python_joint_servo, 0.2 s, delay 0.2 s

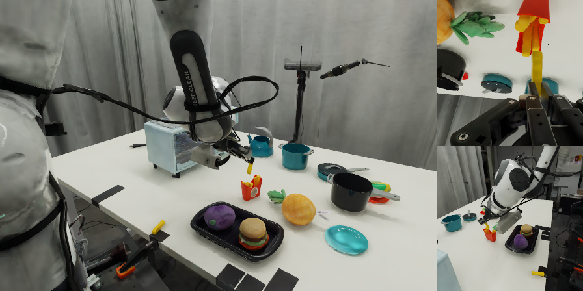R joints 0 22 18 -129 -119 149 126, 594 163 138, 72 -16 -68, 7 98 -17, 10. Camera 40 -375 494, 58 73 -37, 78 -63 -2
arm.servo_j([0.006, 0.377, 0.322, -2.256, -2.073, 2.606, 2.199])
arm.gripper.move(0.010)

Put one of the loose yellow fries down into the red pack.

arm.servo_j([0.002, 0.423, 0.309, -2.212, -2.079, 2.617, 2.169])
arm.gripper.move(0.000)
